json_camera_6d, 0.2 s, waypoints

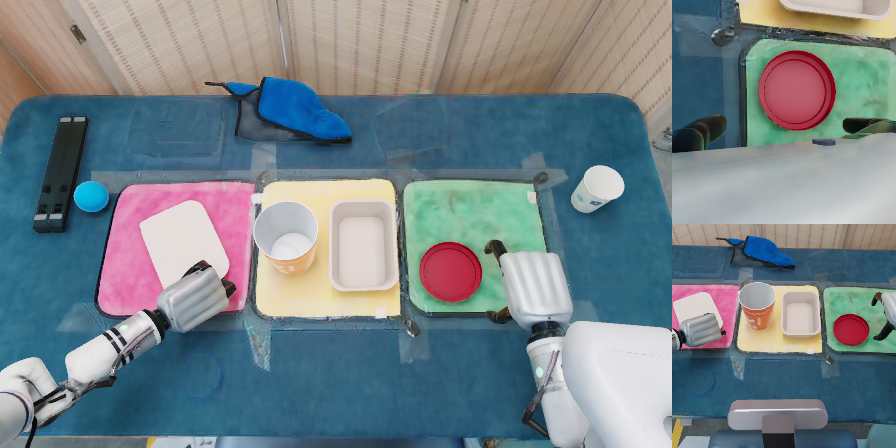R 246 92 724, -30 12 95, 1 -99 13, 88, tips -6 79 140, -13 154 146, -20 83 87, -35 85 76, -54 85 73. L -248 126 864, -14 10 98, 89 -43 17, 58, tips 4 88 134, 19 137 148, 23 82 86, 33 89 71, 50 88 64. Camera 850, -2 -41 -91
{"right": {"position": [0.246, 0.092, 0.724], "rotation": [-0.953, -0.043, -0.299, 0.005, -0.992, 0.128], "gripper": 0.088, "thumb": [-0.006, 0.079, 0.140], "index": [-0.013, 0.154, 0.146], "middle": [-0.020, 0.083, 0.087], "ring": [-0.035, 0.085, 0.076], "little": [-0.054, 0.085, 0.073]}, "left": {"position": [-0.248, 0.126, 0.864], "rotation": [-0.439, -0.898, 0.030, 0.887, -0.428, 0.173], "gripper": 0.058, "thumb": [0.004, 0.088, 0.134], "index": [0.019, 0.137, 0.148], "middle": [0.023, 0.082, 0.086], "ring": [0.033, 0.089, 0.071], "little": [0.050, 0.088, 0.064]}}

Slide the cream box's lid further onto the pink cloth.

{"right": {"position": [0.246, 0.092, 0.724], "rotation": [-0.953, -0.044, -0.298, 0.006, -0.992, 0.127], "gripper": 0.094, "thumb": [-0.006, 0.079, 0.140], "index": [-0.013, 0.153, 0.146], "middle": [-0.020, 0.083, 0.087], "ring": [-0.035, 0.085, 0.075], "little": [-0.054, 0.085, 0.073]}, "left": {"position": [-0.244, 0.124, 0.841], "rotation": [-0.442, -0.896, 0.031, 0.886, -0.431, 0.171], "gripper": 0.056, "thumb": [0.004, 0.088, 0.134], "index": [0.019, 0.138, 0.148], "middle": [0.023, 0.082, 0.086], "ring": [0.033, 0.089, 0.071], "little": [0.050, 0.088, 0.064]}}
